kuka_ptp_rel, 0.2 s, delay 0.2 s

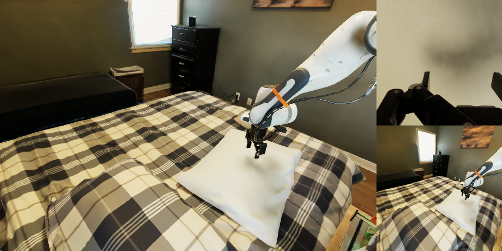R joints -16 26 -2 -127 1 152 -82, 517 -172 188, -2 -1 -100, -89 45 2, 81. Camera 174 550 768, 65 -55 -52, -62 -78 5

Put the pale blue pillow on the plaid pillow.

PTP_REL {A1 0.08, A2 0.07, A3 -0.09, A4 0.11, A5 0.26, A6 0.03, A7 -0.10}
GRIP(80.9)
